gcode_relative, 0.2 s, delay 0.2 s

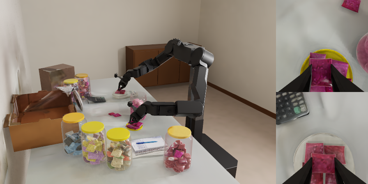R 425 -404 74, 48 -23 -84, -43 -90 1, 39. L 506 189 44, 41 -47 -78, -76 -65 0, 33. Camera 981 1630 809, -32 -88 -34, -94 34 0

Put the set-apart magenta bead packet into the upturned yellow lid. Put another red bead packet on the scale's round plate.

T1 G91 G1 X0.4 Y0.5 Z-2.8 A-0.1 B-0.2 C0.1 S28.3
T2 G91 G1 X-0.1 Y-0.3 Z-2.5 A0.0 B0.0 C0.0 S21.8
